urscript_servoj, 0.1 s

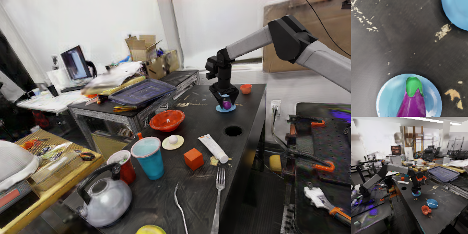R joints -23 149 130 -56 6 20, 482 -204 33, 20 -20 -96, -69 -72 1, 58. Camera 229 544 439, 55 -69 -47, -83 -51 -22
servoj([-0.3948, 2.6048, 2.2721, -0.9695, 0.1083, 0.3516])
rq_move(55)

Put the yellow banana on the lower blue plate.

servoj([-0.3873, 2.4010, 2.1653, -0.9286, 0.1058, 0.3542])
